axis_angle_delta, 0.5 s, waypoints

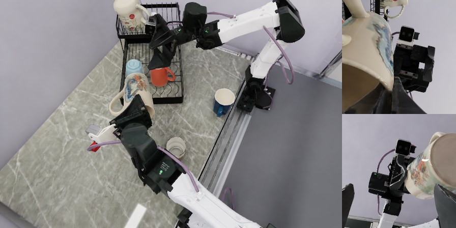R 326 -22 367, 48 87 11, 13 5 -99, 86. L 290 133 345, 78 -62 -11, 11 -4 99, 8. Camera 32 390 862, 25 -44 -86, -88 -47 -1

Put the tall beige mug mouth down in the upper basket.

right position: 0.5 0.5 -4.3; rotation: -0.36 0.93 0.04 9.4; gripper: 8.7
left position: 0.0 0.0 1.9; rotation: -0.22 -0.97 -0.12 3.9; gripper: 0.0
